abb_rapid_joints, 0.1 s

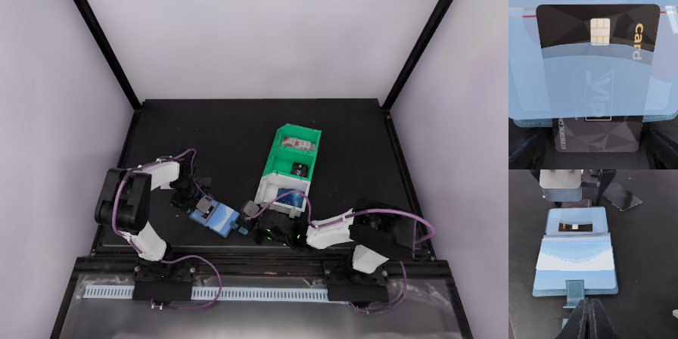R joints 72 90 26 34 10 6, 152 51 80, 44 74 -50, 86 -51 0, 0. L joints -10 95 47 -43 3 109, 242 249 14, -3 -5 -100, -87 49 0, 66. Camera -182 -3 965, 51 3 -86, 2 -100 -2
T_ROB_R: MoveAbsJ [71.6,90.4,25.6,34.1,10.2,6.2], vmax, fine, tool0;
T_ROB_R: g_MoveTo 0.0;
T_ROB_L: MoveAbsJ [-10.0,95.4,47.4,-43.5,3.2,109.0], vmax, fine, tool0;
T_ROB_L: g_MoveTo 65.6;

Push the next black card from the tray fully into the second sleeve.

T_ROB_L: g_MoveTo 50.2;
